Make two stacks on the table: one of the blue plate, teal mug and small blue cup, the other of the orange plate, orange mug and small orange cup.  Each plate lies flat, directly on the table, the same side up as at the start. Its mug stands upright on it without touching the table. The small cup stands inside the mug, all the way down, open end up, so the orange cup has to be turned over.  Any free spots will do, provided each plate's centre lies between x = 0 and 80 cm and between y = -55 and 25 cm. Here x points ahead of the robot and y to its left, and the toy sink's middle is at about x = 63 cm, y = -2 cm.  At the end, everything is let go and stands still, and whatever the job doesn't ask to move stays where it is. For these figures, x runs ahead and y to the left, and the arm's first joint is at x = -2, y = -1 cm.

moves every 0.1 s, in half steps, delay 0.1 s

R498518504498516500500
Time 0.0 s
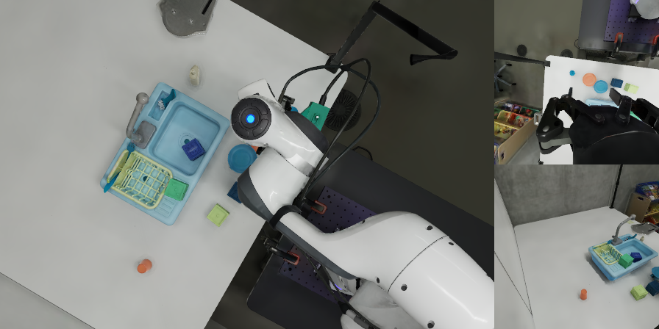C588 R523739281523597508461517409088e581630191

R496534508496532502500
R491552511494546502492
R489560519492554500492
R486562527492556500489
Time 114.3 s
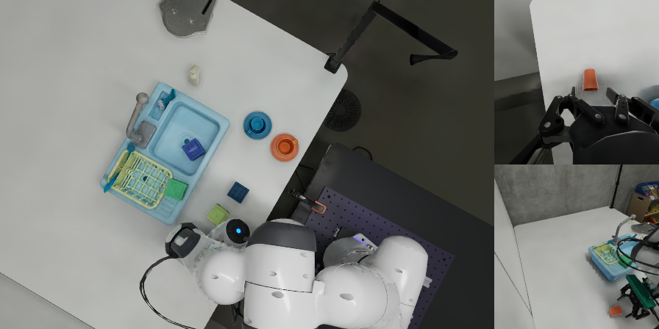C588 R464826185464586463429500571077e515663206

R492522503
R494518504
R496516502
R498512500500500500460
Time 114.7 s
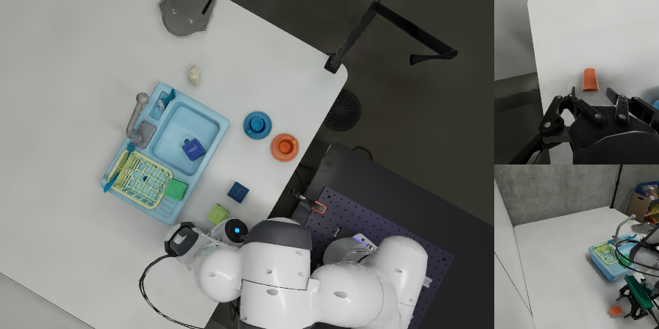C588 R463828185464586463429500571077e513666206

R500508500500500500460
R500502500500500500460
R500498502500500500460
R500496502500500500460
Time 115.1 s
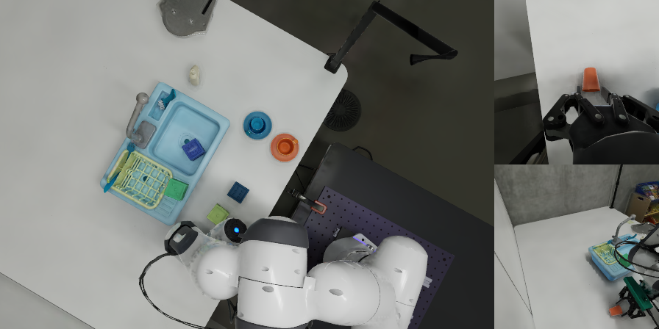C588 R463829185464586463429500571051e512667206

R502496502500500500460
R502496502500500500460
R502496502500500500460
R502496502500500500460
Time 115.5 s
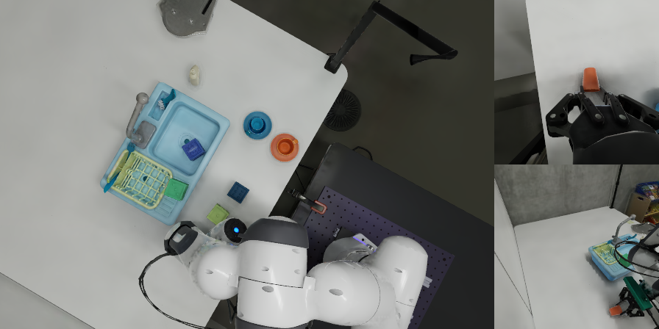C588 R463829185464586463429500571041e512667206

R502496502
R502496500
R502496500
R502496498
R504472498502500498490
R504448500502500496490
R521410519511502483490
R536390532514504473490
R534396532513504477490
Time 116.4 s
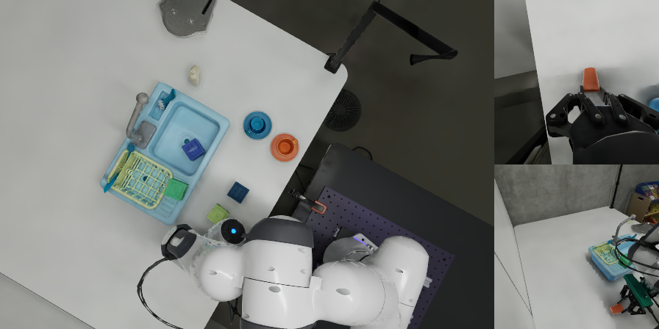C588 R464825187468588466429501571041e515663207

R544408541515506479490
R550432537513506481490
R561442546513506477490
R560450538511506479490
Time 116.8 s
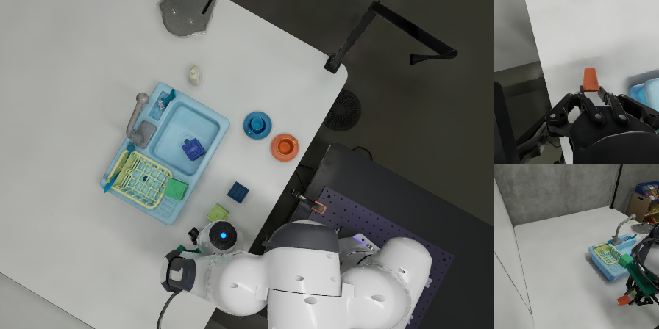C588 R467813195477594474430503572041e524653205

R563450546514506475490
R567450546514506473490
R571446547514506471490
R559454526507506478490
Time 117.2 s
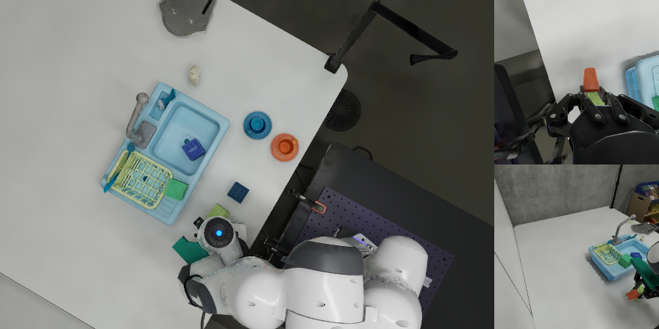C588 R474808205488598483432504573041e531647199

R560458528507508478490
R564460536509506477490
R569462550514506473490
R556468534509506479490
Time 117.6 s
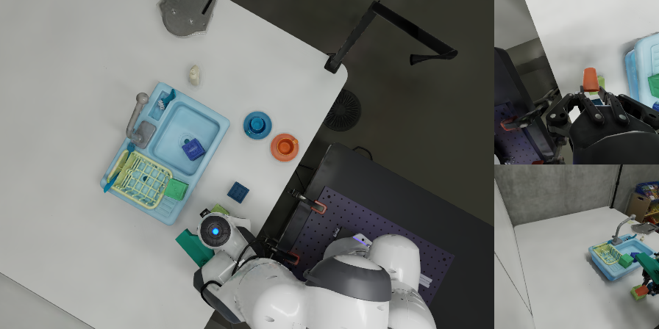C588 R482803213498599490434506575041e537642194

R556470534509506479490
R558470540511506477490
R565470552516506473490
R552474537511506479490
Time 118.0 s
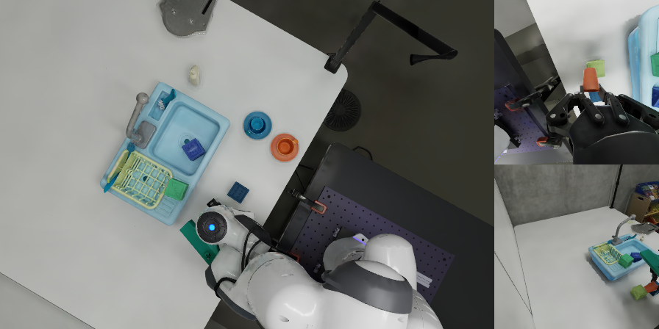C588 R490800222509600497436508577041e541640193

R554474539513506479490
R557474546513506479490
R563474558518506475490
R549478543513506481490
